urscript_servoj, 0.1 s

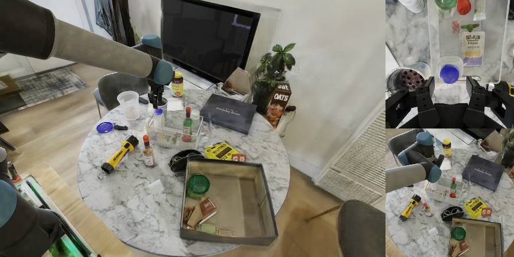R joints -183 -62 93 -121 -90 65, 641 101 190, 0 0 -100, -93 -38 0, 50. Camera 122 -470 729, 60 41 -68, 60 -80 4
servoj([-3.1937, -1.0812, 1.6270, -2.1173, -1.5710, 1.1312])
rq_move(105)

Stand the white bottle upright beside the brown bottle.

servoj([-3.1936, -1.0752, 1.6293, -2.1246, -1.5710, 1.1310])
rq_move(106)
